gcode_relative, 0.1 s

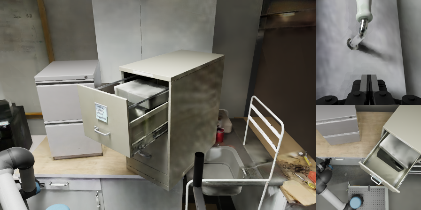R 521 372 -94, 67 -62 -40, -50 2 -86, 1. Camera -794 -475 1121, 92 0 -40, 0 -100 0

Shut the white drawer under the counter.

G91 G1 X0.9 Y0.0 Z0.0 A0.0 B0.0 C0.0 S0.0
